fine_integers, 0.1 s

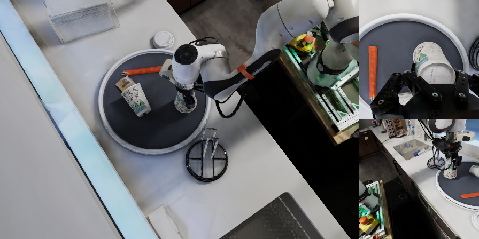R 604 -126 121, 1 1 -100, 15 99 1, 67. Camera 864 336 1495, -14 -27 -95, -89 46 0
60413,-12609,12096,2304,31282,108,6728

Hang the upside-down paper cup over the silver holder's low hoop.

59340,-10742,19466,-403,31407,-17,6642
